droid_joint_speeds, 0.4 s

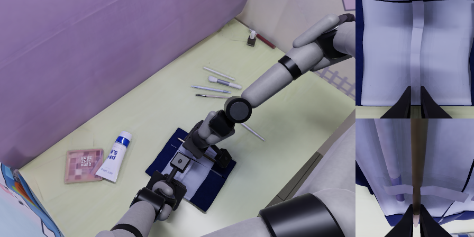R joints -51 39 -89 -109 -79 -9 -56, 360 -22 26, 40 6 -92, -16 99 0, 7. L joints -68 48 -110 -98 41 5 -12, 301 107 24, 9 -50 -86, -99 -17 0, 10. Camera 103 303 889, 35 -37 -86, -72 -69 0

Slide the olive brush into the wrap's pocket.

[0.00, 0.02, -0.03, -0.04, -0.01, 0.03, -0.01, 1.00, 0.00, 0.00, 0.00, 0.00, 0.00, 0.00, 0.00, 1.00]
